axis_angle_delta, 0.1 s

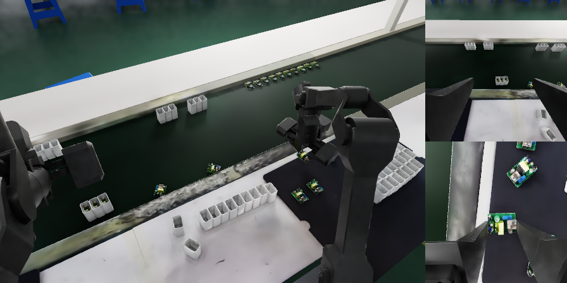R 346 -445 48, 1 -23 -97, -99 -16 3, 39. L 356 199 332, 77 0 -64, 0 -100 -1, 86. Camera -14 82 689, 61 -33 -72, -48 -88 0

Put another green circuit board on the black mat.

right position: -2.9 -2.6 -0.1; rotation: -0.01 0.01 -1.00 7.6; gripper: 3.4
left position: 0.0 0.0 0.0
